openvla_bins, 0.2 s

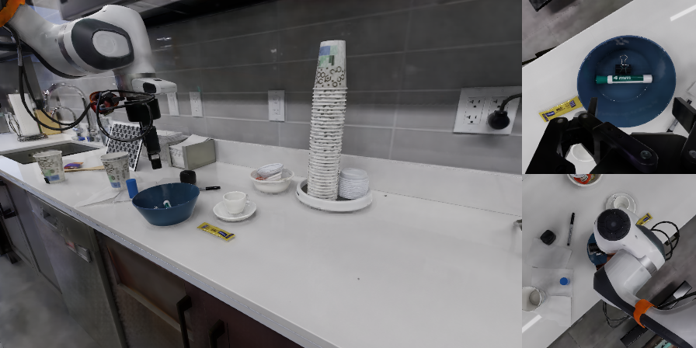R -274 -25 668, 7 94 34, -46 -27 85, 88. Camera 347, -3 -94 -33

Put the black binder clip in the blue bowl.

128 128 128 128 128 129 255
